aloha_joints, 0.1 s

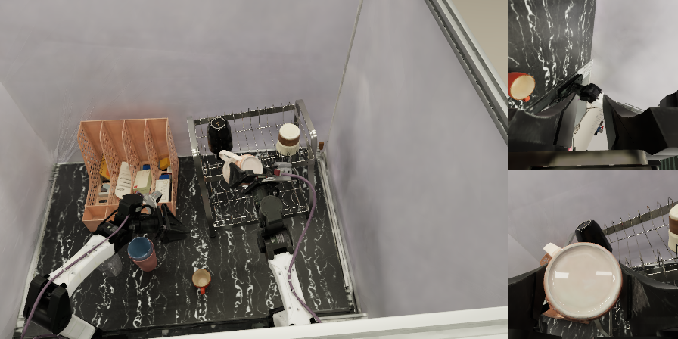R joints 10 60 67 6 1 30, 361 -220 466, 96 16 22, 25 -84 -48, 86. L joints -29 88 67 -16 39 -66, 278 -11 241, 23 -86 -45, 11 -44 89, 33. Camera -320 -183 1419, 57 -5 -82, -8 -100 0
[-0.507, 1.528, 1.172, -0.274, 0.688, -1.150, 0.37, 0.182, 1.052, 1.171, 0.098, 0.025, 0.524, 0.97]

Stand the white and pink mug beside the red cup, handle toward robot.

[-0.549, 1.552, 1.057, 0.191, 0.727, -1.511, 0.38, 0.217, 0.925, 0.918, 0.421, -0.015, 0.677, 0.51]
